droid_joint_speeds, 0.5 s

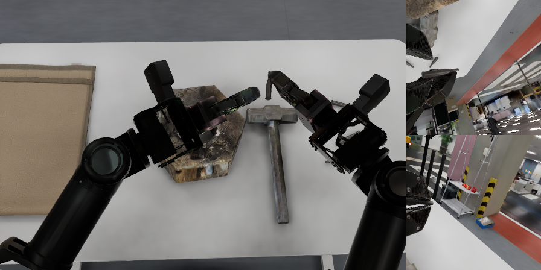R joints -16 0 -23 -95 -72 62 -16, 607 -181 170, 82 46 -33, -9 -48 -87, 8. L joints -28 11 -32 -88 94 33 23, 554 -128 180, 55 -76 -35, -11 -49 87, 29. Camera 149 -4 864, 42 -3 -91, -2 -100 2

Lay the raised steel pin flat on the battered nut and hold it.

[0.03, -0.01, 0.06, -0.03, -0.13, -0.10, -0.11, 1.00, -0.06, 0.06, -0.12, 0.02, 0.11, -0.12, -0.03, 0.70]
